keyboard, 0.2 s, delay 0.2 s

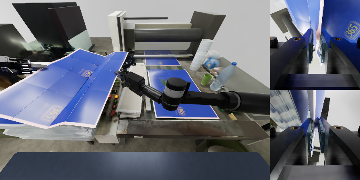R -104 317 460, -67 12 73, -16 -99 2, 9. L -537 282 475, 68 42 60, -56 83 5, 9. Base. Camera 647, 0 70 71, 100 1 0

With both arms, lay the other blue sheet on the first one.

R> x9 L> x9 B -1 -10 0.1
